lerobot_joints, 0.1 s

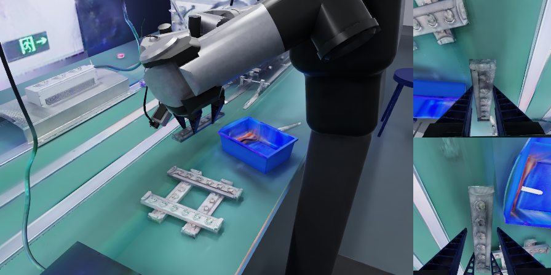R joints -67 -29 61 -91 -63 88 82, 346 -18 101, 0 0 -100, -99 17 0, 59. L joints -58 41 -55 -92 72 78 -47, 360 62 95, -4 -20 -98, 99 -17 0, 38. Camera -112 823 614, 41 -75 -52, -88 -48 0
{"right_j1.pos": -67.3, "right_j2.pos": -29.1, "right_j3.pos": 61.2, "right_j4.pos": -91.4, "right_j5.pos": -62.7, "right_j6.pos": 87.8, "right_j7.pos": 81.8, "right_grip.pos": 57, "left_j1.pos": -58.0, "left_j2.pos": 41.2, "left_j3.pos": -54.6, "left_j4.pos": -92.4, "left_j5.pos": 71.8, "left_j6.pos": 78.4, "left_j7.pos": -47.3, "left_grip.pos": 37}

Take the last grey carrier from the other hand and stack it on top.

{"right_j1.pos": -67.7, "right_j2.pos": -30.2, "right_j3.pos": 60.8, "right_j4.pos": -92.8, "right_j5.pos": -63.5, "right_j6.pos": 88.7, "right_j7.pos": 82.2, "right_grip.pos": 57, "left_j1.pos": -57.6, "left_j2.pos": 42.7, "left_j3.pos": -54.1, "left_j4.pos": -92.6, "left_j5.pos": 72.6, "left_j6.pos": 78.2, "left_j7.pos": -46.0, "left_grip.pos": 0}
